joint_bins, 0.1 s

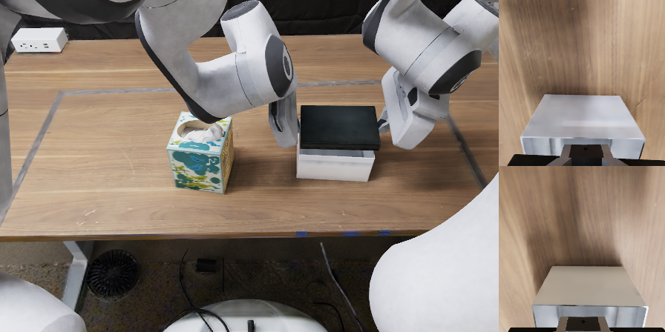R joints -6 14 -3 -139 42 147 96, 476 -300 118, 7 35 -94, -99 11 -3, 0. L joints -22 30 -13 -120 -34 157 -43, 491 -116 110, -2 -38 -92, 100 -7 1, 0. Camera -127 -16 695, 66 0 -76, -2 -100 -2

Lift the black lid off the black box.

128 128 128 128 129 129 128 0 128 128 128 128 128 128 128 0
